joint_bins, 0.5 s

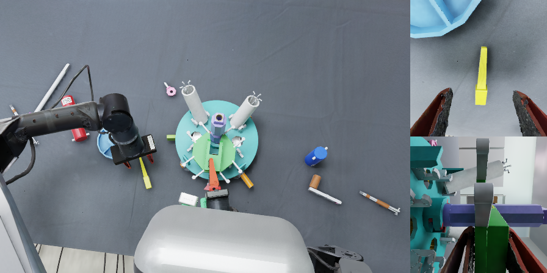R joints -26 166 -56 -156 -84 -17, 328 20 138, 97 25 -1, 1 -1 100, 22. L joints -20 137 -69 4 81 -92, 332 214 48, -27 -12 -96, 41 -91 -1, 52. Camera 159 23 1027, 26 3 -96, 10 -99 0

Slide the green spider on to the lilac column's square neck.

133 128 126 132 128 131 25 128 128 128 128 128 128 160
